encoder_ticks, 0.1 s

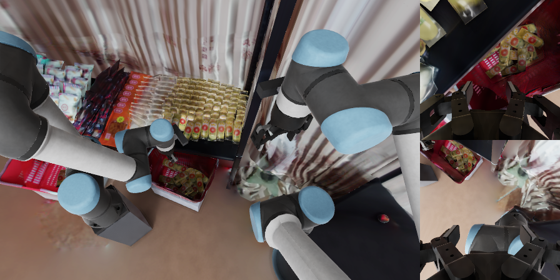R joints -226 -133 107 -62 -90 -5, 108 -204 876, -3 -1 -100, 37 -93 0, 85. L joints -205 -88 151 -152 -80 -22, 254 155 469, 16 8 -98, -76 -63 -17, 49. Camera -193 -31 1397, 50 0 -87, 4 -100 2
-522,535,3260,1344,1021,1997,85,-280,1049,3765,323,1136,1797,49

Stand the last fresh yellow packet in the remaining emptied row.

-522,535,3260,1344,1021,1997,85,-325,1203,3798,252,1031,1973,48
